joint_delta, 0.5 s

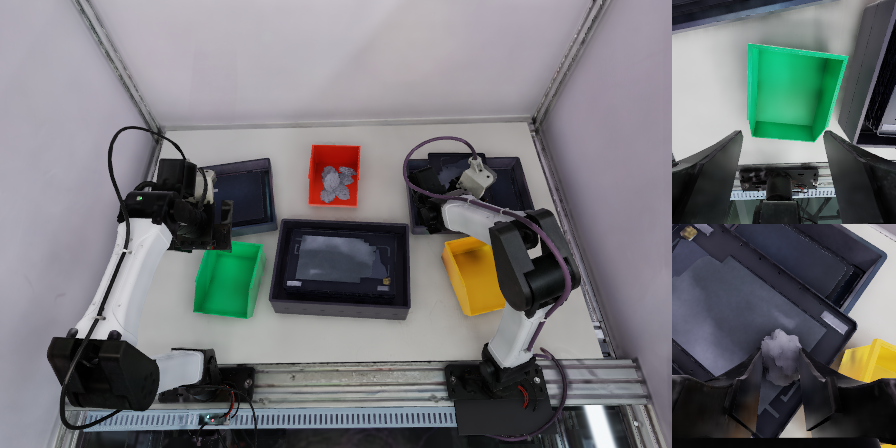R joints 21 103 60 -21 57 59, 391 -294 75, 52 -70 -49, -80 -60 0, 34. L joints -4 72 69 -64 -1 -2, 249 291 180, 39 -2 -92, -2 -100 1, 79. Camera -174 -1 953, 52 3 -85, -1 -100 -3

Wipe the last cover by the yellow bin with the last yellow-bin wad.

R513508477507539530478 L505499497508492497501
